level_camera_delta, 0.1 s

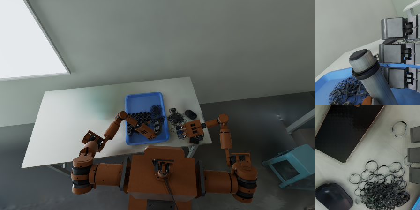R 292 1331 595, 38 87 32, 73 -7 -68, 86, tips -130 -42 140, -190 -138 124, -167 -169 125, -141 -194 112. L -49 1333 711, 23 10 97, 96 -20 -21, 26, tips -135 63 125, -126 99 122, -98 121 122, -74 144 110. Camera 1399, 0 83 56, 100 0 0

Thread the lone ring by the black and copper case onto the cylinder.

R501499502500497500499t500499500i500500500m501501500r501501500 L500502499500500500499t500499501i500500500
